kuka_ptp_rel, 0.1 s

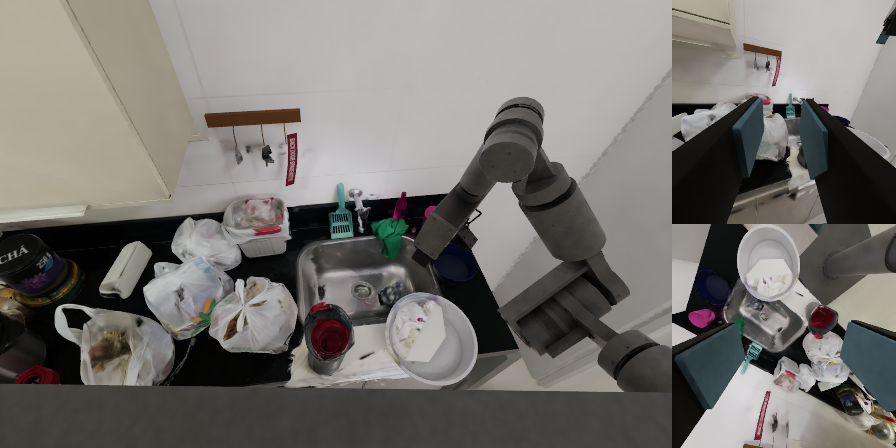R joints 155 -101 49 83 44 -126 13, 428 -187 767, 8 10 -99, -76 65 0, 74. L joints -35 -99 118 -70 2 -71 22, 148 237 566, 98 -21 3, -21 -98 7, 28. Torso joints 445. Base. Camera 70 -1 1253, 64 -1 -77, 1 -100 1

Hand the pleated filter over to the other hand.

R: PTP_REL {A1 0.44, A2 0.00, A3 0.00, A4 0.00, A5 0.36, A6 -0.19, A7 0.00}
R: GRIP(74.0)
L: PTP_REL {A1 0.55, A2 0.00, A3 0.00, A4 -0.94, A5 0.29, A6 0.46, A7 0.00}
L: GRIP(28.0)
SET_torso({t1 -9.9})
